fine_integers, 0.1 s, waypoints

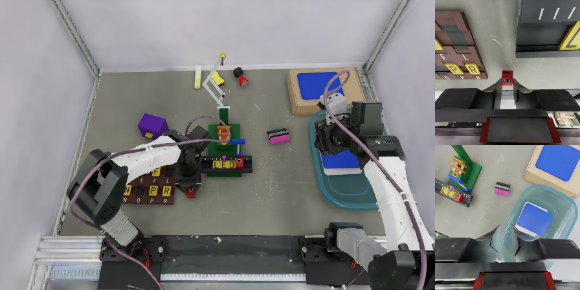R 272 -265 200, 64 31 -71, 43 -90 0, 30. L 183 133 45, 2 -1 -100, 0 -100 1, 25. Camera -167 8 959, 49 4 -87, 1 -100 -4
27183,-26546,20008,-26869,-6125,-11145,2976,18258,13252,4550,31299,-19,361,2520

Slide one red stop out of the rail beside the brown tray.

27193,-26538,19968,-26880,-6236,-11101,2988,17860,13049,2350,31402,92,135,1448
